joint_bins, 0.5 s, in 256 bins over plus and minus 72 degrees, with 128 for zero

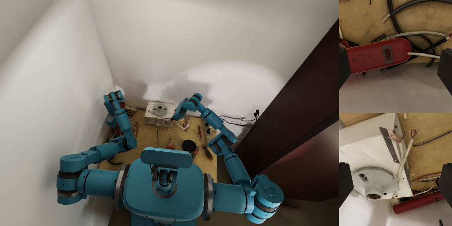R joints 162 -102 36 63 58 -88 -10, 564 -2 201, 15 42 -89, -95 31 -1, 72. L joints -128 -106 -112 104 -147 127 130, 471 393 159, 7 2 -100, -99 14 -6, 72. Camera -153 -16 1260, 57 4 -82, 10 -99 3

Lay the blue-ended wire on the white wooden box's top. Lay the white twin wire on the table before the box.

121 126 130 137 116 130 144 255 149 116 168 141 123 125 139 255
